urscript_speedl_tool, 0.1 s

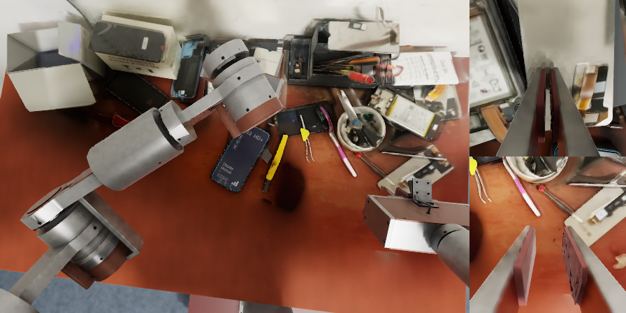R 249 519 -11, 3 94 35, 100 0 -10, 20. L -15 619 240, 8 97 24, 93 1 -36, 3. Camera 661, -8 99 12, 100 8 0

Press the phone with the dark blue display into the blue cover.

speedl(in_tool([0.000, 0.000, 0.000, 0.00, 0.00, 0.00]), a=5) # right
rq_move(198) # right
speedl(in_tool([-0.008, -0.002, 0.008, 0.00, 0.00, 0.00]), a=5) # left
rq_move(249) # left
